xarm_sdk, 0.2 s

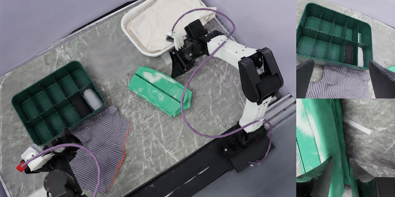R 366 -227 55, 26 60 -76, 28 -80 -54, 26. L 315 272 265, 97 0 -23, 9 -92 39, 86. Camera 56 98 1099, 25 -16 -95, -54 -84 0
right.set_servo_cartesian([366.2, -226.8, 54.6, -144.6, -22.0, 4.4])
right.set_gripper_position(252)
left.set_servo_cartesian([315.0, 271.5, 264.5, 120.7, -63.2, 62.3])
left.set_gripper_position(850)

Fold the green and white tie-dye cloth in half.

right.set_servo_cartesian([363.6, -247.1, 67.9, -144.1, -20.9, 5.0])
right.set_gripper_position(278)
left.set_servo_cartesian([315.0, 271.5, 264.8, 120.6, -63.2, 62.4])
